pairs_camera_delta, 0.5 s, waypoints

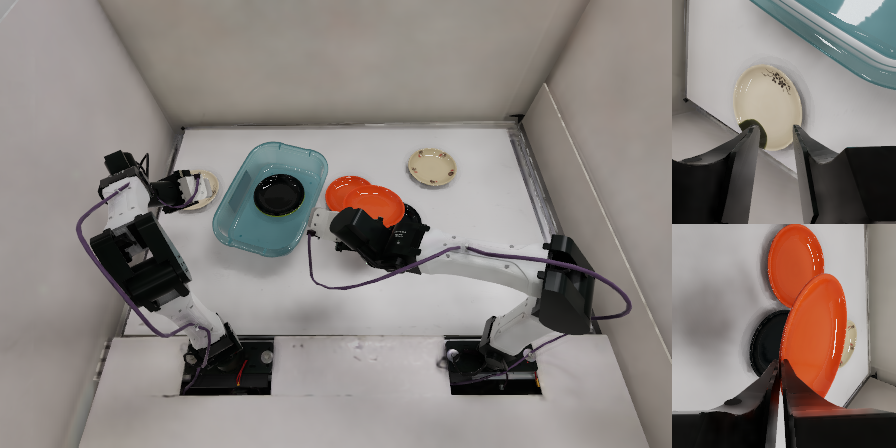R 60 5 843, -28 -27 92, 23 -95 -21, 4. L -382 -79 946, 44 -16 88, 26 96 5, 28. Camera 906, -1 -51 -86

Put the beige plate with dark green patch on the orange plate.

R: position x=-69 y=-43 z=+4 rotation rx=+2.2 ry=-5.3 rz=-3.0 grip=-4 | L: position x=-7 y=+24 z=+45 rotation rx=-2.3 ry=+0.9 rz=-4.1 grip=-1
